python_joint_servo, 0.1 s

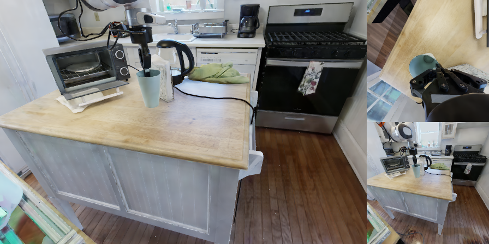R joints 17 13 -22 -118 0 125 33, 553 -55 149, -9 -7 -99, 60 79 -11, 4. Camera 25 -564 383, 70 47 -53, 53 -85 -5
arm.servo_j([0.300, 0.223, -0.388, -2.061, 0.008, 2.175, 0.580])
arm.gripper.move(0.004)

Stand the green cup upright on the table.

arm.servo_j([0.245, 0.240, -0.412, -2.063, -0.026, 2.229, 0.415])
arm.gripper.move(0.000)
